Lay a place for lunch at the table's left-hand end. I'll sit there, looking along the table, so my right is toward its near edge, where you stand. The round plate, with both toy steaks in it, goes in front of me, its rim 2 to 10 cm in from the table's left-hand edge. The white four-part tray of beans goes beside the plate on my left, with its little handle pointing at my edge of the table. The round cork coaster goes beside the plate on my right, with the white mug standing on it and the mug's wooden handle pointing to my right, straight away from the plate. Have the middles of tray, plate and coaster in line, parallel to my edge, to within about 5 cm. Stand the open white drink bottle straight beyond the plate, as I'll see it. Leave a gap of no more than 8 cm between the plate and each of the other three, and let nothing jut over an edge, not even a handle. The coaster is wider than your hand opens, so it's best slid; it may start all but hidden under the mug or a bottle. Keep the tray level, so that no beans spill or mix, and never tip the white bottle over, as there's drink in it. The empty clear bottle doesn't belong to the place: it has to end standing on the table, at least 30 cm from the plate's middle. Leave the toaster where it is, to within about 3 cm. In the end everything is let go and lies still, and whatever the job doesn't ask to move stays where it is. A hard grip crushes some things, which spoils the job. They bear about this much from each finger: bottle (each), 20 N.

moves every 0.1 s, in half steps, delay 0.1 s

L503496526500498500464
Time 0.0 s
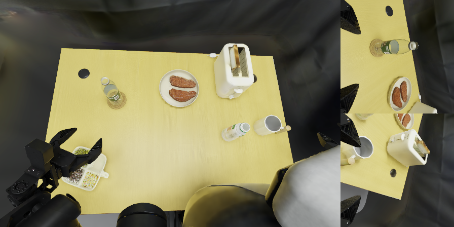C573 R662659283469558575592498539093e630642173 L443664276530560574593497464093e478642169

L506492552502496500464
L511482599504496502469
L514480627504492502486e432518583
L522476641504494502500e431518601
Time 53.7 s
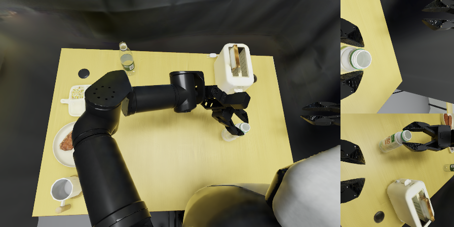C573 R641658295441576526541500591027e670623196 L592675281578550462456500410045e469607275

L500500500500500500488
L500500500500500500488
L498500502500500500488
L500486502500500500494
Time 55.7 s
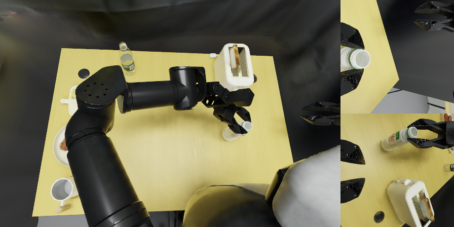C573 R641658295441576526541500591027e670623196 L590668281578550461456500410037e464603275

L406504490
L392504489498496500500
L390502489
L386502489500494502500
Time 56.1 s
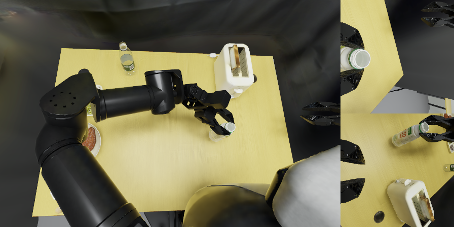C573 R641658295441576526541500591027e670623196 L571669279579550463457500410037e450600267

L388502491500492502500
L388502489500492500500
L388504489500492500500
L386502489498490500500
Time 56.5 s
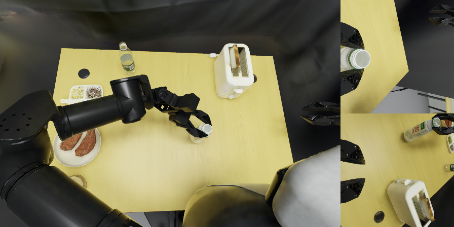C573 R641658295441576526541500591027e670623196 L549669277580550467461500408037e436596253

L388502491498488500500
L388504491500486500500
L388504491500486502500
L386506491498484502500
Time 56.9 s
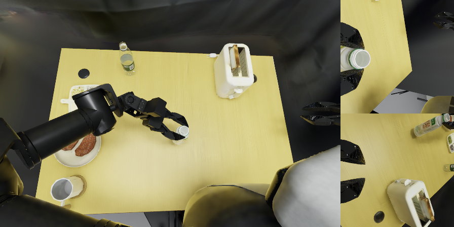C573 R641658295441576526541500591027e670623196 L526668276583550473469501405037e426593236

L386504491500482500500
L386506491500480502500
L386506489498478502500
L386504489498478500500
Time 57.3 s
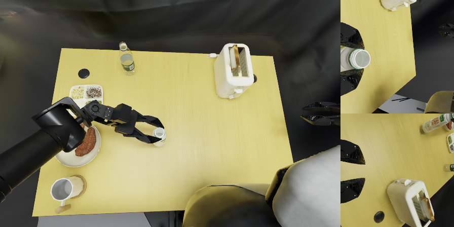C573 R641658295441576526541500591027e670623196 L504668274585550484481501402037e421589220

L386506489498476500500
L386506491498474502500
L386506489498474502500
L390508489500474502500
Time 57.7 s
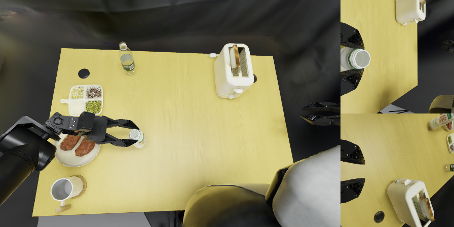C573 R641658295441576526541500591027e670623196 L481668273587549498498500400037e420586208

L394510489500474502500
L418520488498480500500
L440532489498486500500
L472538491
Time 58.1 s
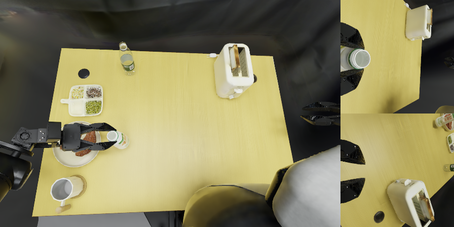C573 R641658295441576526541500591027e670623196 L462670272586549513514501401037e420585203

L492536496
L502520496498502502526
L502508496498502502526
L500502498500500500521
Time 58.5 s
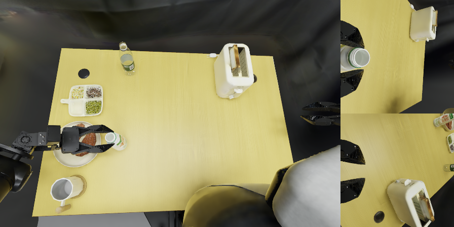C573 R641658295441576526541500591027e670623196 L460675271586550513515500401048e420587207

L500500500500500500507
hold
hold
hold
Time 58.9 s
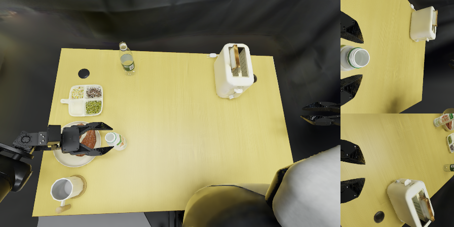C573 R641658295441576526541500591027e670623196 L460675271586550513515500401062e420587206

hold
L482492495
L464482492
L442462491
L431448487
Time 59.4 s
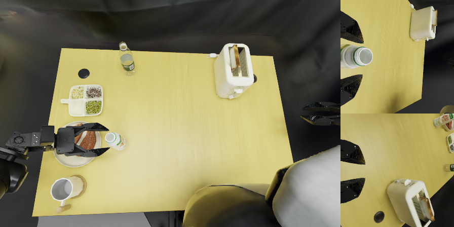C573 R641658295441576526541500591027e670623196 L456672269586550512514499401062e420586205

L437430477
L452418466
L469428471
L481446481
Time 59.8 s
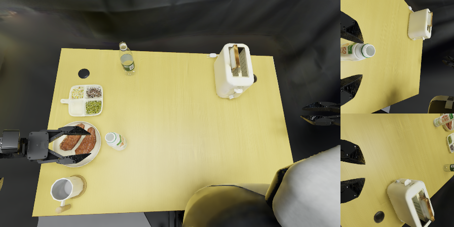C573 R641658295441576526541500591027e670623196 L445659263586550512515499401062e421583196

L492472492
L498490500
hold
hold
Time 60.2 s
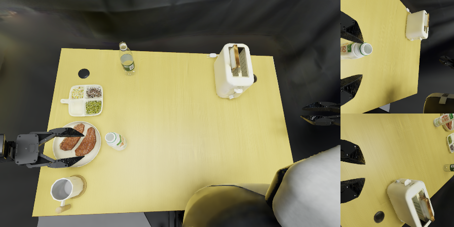C573 R641658295441576526541500591027e670623196 L443654261586550513515500401062e422581191

hold
hold
hold
hold
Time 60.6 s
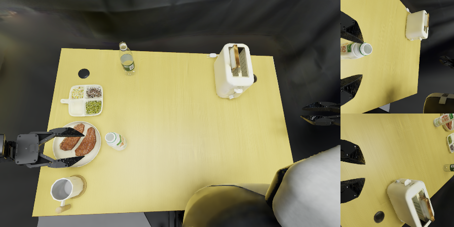C573 R641658295441576526541500591027e670623196 L443654261586550513515500401062e422581191

hold
hold
hold
hold
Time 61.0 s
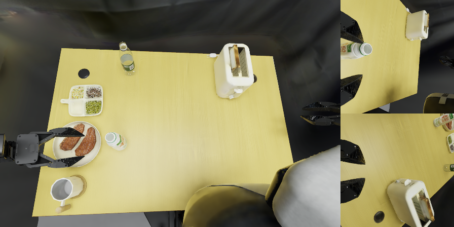C573 R641658295441576526541500591027e670623196 L443653261586550513515500401062e422581191

hold
hold
hold
hold
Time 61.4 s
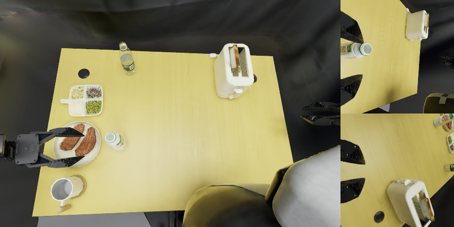C573 R641658295441576526541500591027e670623196 L443653261586550513515500401062e422581191

done
